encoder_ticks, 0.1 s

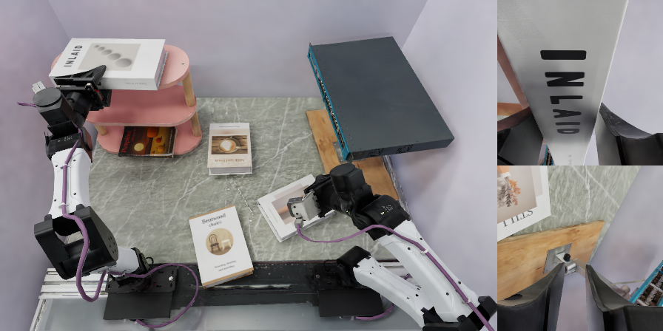R joints 32 42 47 -50 0 -89, 217 -211 222, 61 38 -70, 59 37 72, 21. L joints 21 80 69 10 23 -91, 449 376 399, 100 -3 -3, 3 3 100, 45. Camera -179 8 966, 52 -2 -85, -2 -100 2
2414,2522,2581,1479,2053,1030,21,2292,2963,2831,2157,2311,1011,45

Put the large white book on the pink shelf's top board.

2414,2522,2581,1479,2053,1030,21,2292,2938,2805,2138,2318,1029,76
